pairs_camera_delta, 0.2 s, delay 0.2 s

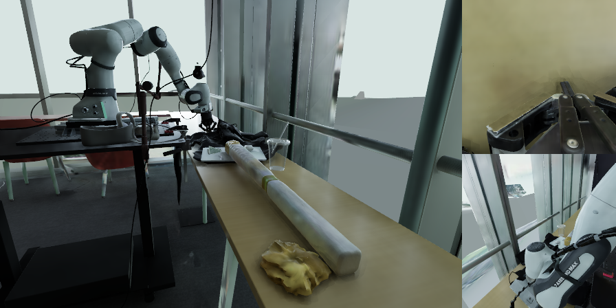R -150 -134 1732, 12 93 34, 97 -18 16, 0. Camera 372, 0 -96 -28

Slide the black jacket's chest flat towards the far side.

position x=+14 y=-1 z=-5 rotation rx=-1.5 ry=+1.3 rz=-0.1 grip=-1
